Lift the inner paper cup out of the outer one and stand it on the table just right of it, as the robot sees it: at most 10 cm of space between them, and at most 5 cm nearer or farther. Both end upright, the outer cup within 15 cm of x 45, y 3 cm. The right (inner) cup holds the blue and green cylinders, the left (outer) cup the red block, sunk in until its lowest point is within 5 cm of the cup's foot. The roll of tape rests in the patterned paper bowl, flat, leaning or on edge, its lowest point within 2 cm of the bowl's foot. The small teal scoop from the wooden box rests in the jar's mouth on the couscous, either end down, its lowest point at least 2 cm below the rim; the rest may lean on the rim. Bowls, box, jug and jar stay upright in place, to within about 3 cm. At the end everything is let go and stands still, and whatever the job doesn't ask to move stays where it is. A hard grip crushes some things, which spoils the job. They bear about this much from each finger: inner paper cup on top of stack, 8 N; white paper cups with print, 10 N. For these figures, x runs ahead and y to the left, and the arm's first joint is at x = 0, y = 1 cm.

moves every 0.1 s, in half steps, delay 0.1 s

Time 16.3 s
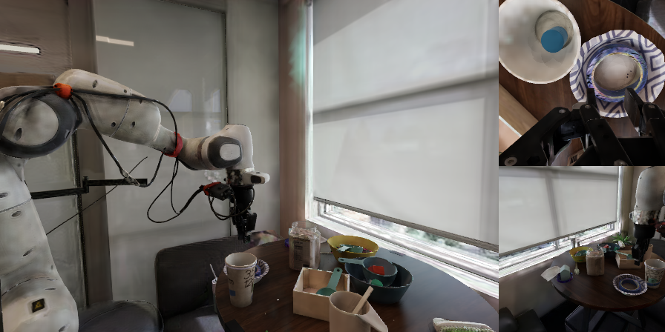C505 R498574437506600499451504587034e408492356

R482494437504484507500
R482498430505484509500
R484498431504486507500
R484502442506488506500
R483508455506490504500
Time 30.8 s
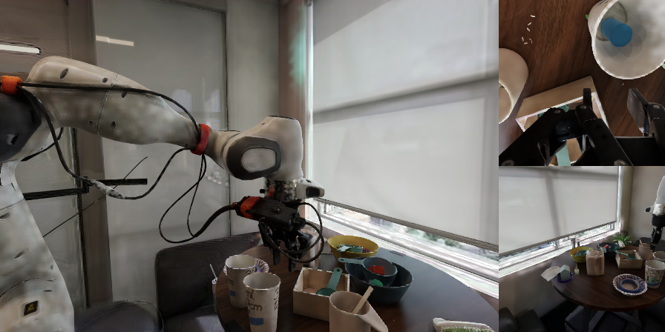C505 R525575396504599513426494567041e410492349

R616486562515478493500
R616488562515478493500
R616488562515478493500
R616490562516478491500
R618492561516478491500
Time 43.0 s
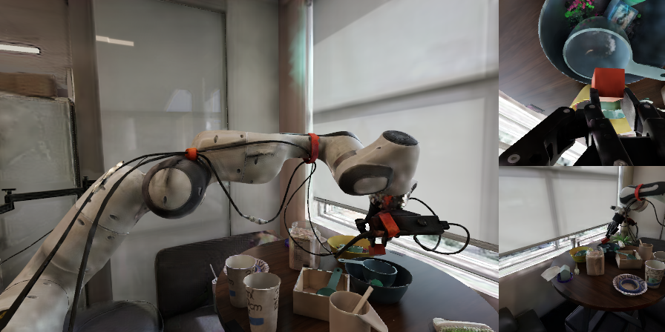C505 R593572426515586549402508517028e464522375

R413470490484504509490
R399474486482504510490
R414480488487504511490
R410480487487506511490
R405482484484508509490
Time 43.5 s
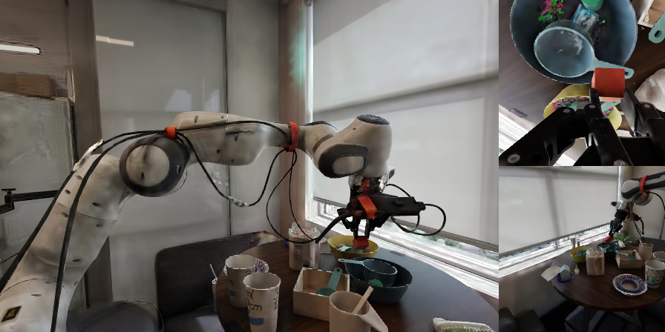C505 R580567425513591540401507515028e454512376

R396482483482508510490
R412484488486506509490
R410482489486506509490
R409484485483508507490
R400486484482508508490
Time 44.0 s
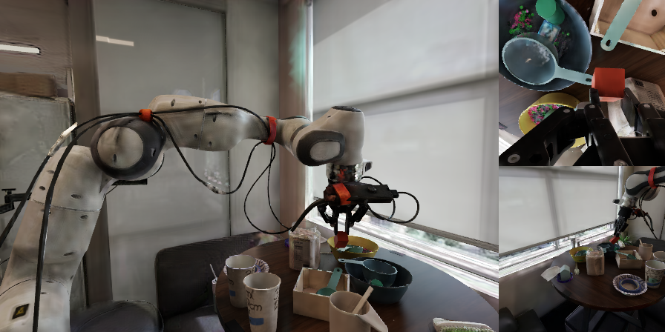C505 R565564424510595529401506514028e442504374

R414486488485508507490
R410484487486508509490
R407484484484508509490
R399484480482508510490
R415486485485508507490
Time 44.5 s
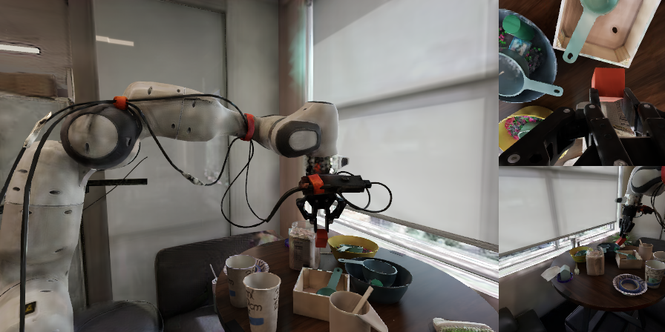C505 R549562422507598518401505514028e432498370

R412486486485508507490
R407486484483508507490
R398486482482508508490
R416486487485508507490
R414486486485508507490
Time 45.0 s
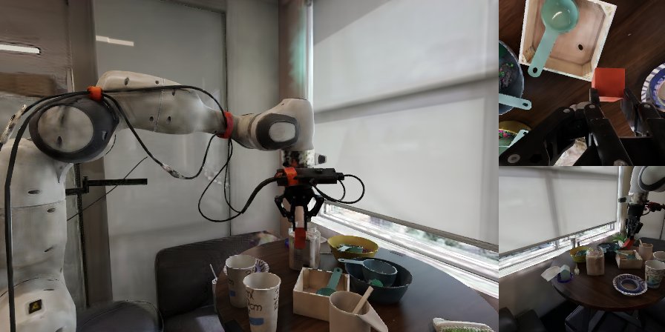C505 R534561421505600508401504514028e423494365

R410486482483510507490
R402488481480510509490
R419488484483510505490
R417490484483510505490
R415492483483510505490
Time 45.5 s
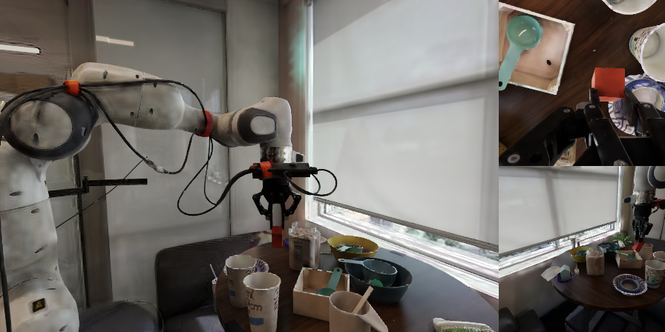C505 R519560420502600498401502514028e416493359

R405494480481510506490
R423492483484510503490
R421498483482510504490
R418504480480510504490
R419508482480510504490
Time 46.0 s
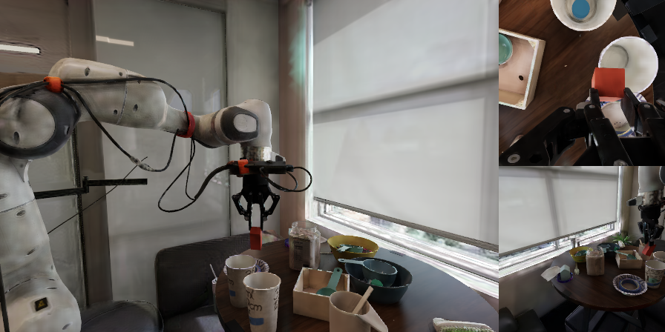C505 R505560419499599488401501514028e411492355

R438524484484510503490
R458536486488510502490
R479548486492510501490
R492554488494510500490
R502558493497508499490
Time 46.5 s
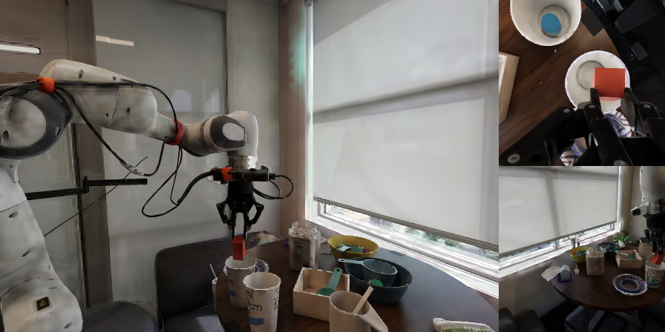C505 R494568417496598479401499514028e408492353

R507558496499508498490
R510556497499510498490
R512552498499510498490
R514540498499510498490
R516534499499510496490
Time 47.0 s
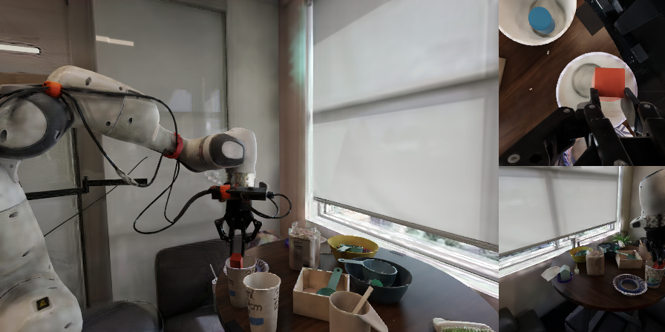C505 R493579417496598479401498513028e408492353

R518528498501510496490
R518524498501510496490
R518520496499510498490
R518514496499510498490
R520514498499510498490
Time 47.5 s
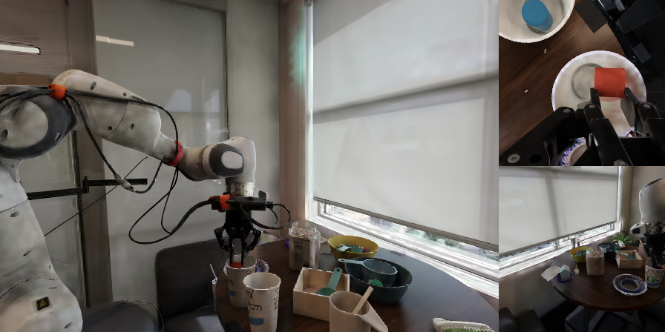C505 R493585417496598479401499513028e408492354

R520514498499510498490
R520516498499510498490
R520512498499510498490
R520506498499512498490
R518500498499512498490
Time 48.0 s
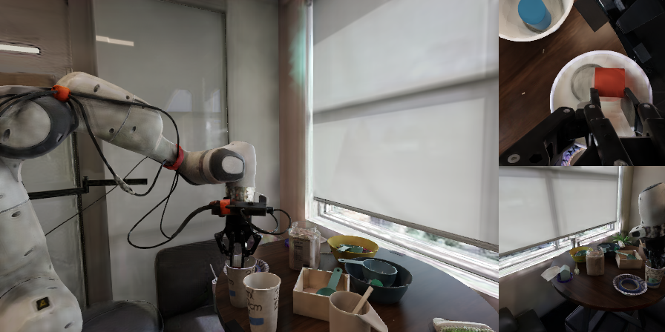C505 R493588416496598479401499513028e409492354

R518496498499510498490
R518496498499510498490
R518496498499510498514
R518496498499510498507
R515496501499506498507
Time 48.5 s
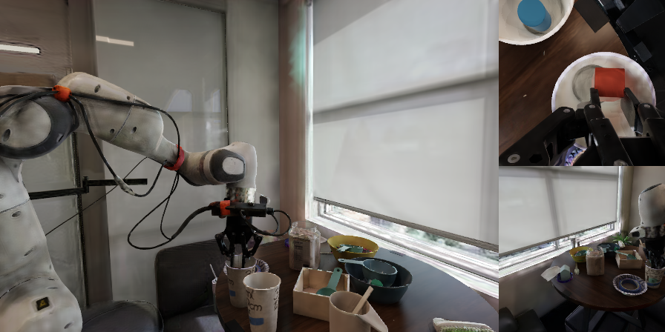C505 R494588416496598479401499516031e409492354

R511496503
R508498504
hold
hold
hold
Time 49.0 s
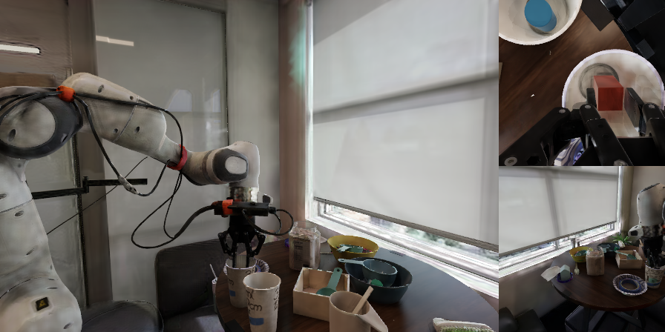C505 R496587416496598479402500518034e410492356

hold
R496498499
R496498499
R496498499
R496498499
R496498499
R496498499
R496498499
R496498499
R496498499
R497498499
R497498497
R497498497
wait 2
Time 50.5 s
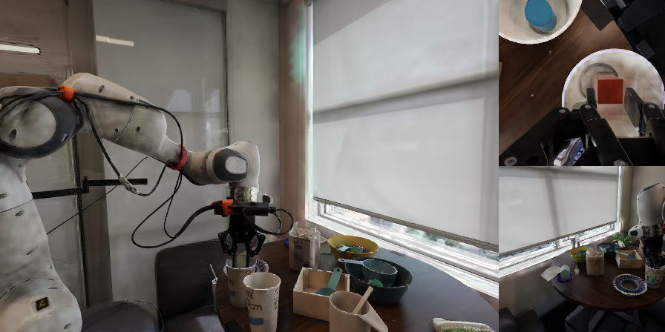C505 R496587416496598479402500518034e410492356

hold
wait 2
R500476500
R498450501
R511430501503502497500
R522420503509506495500
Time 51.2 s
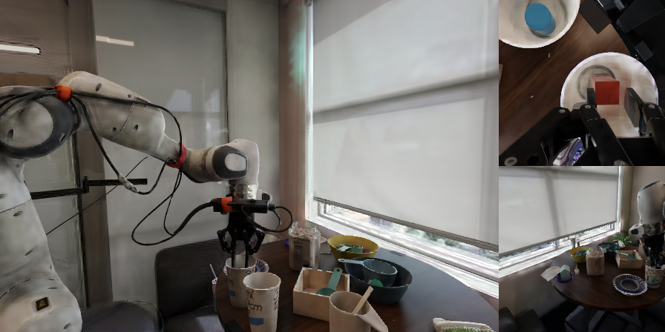C505 R495583416496598479402500518034e409492355

R551436503514510491500
R575456499517514493500
R585474498518516492500
R597492502521516493500
R606504510523516493500
